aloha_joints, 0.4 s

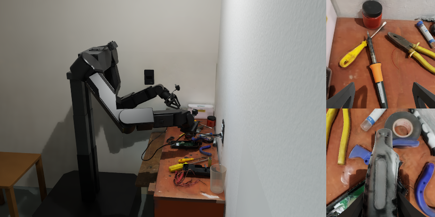R joints -47 24 43 -60 -43 41 56, 562 -139 80, 27 47 -84, 86 -50 0, 36. L joints 10 -2 -6 108 6 8 -68, 469 167 131, 75 -9 -66, -3 -99 10, 70. Camera 560 -1706 802, -10 93 -34, 99 10 0
[0.167, -0.038, -0.111, 1.882, 0.102, 0.136, -1.189, 0.70, -0.815, 0.426, 0.743, -1.039, -0.757, 0.715, 0.972, 0.36]

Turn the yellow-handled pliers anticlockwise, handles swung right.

[0.084, -0.051, -0.037, 1.974, 0.038, 0.056, -1.184, 0.70, -0.815, 0.426, 0.743, -1.039, -0.757, 0.715, 0.972, 0.00]
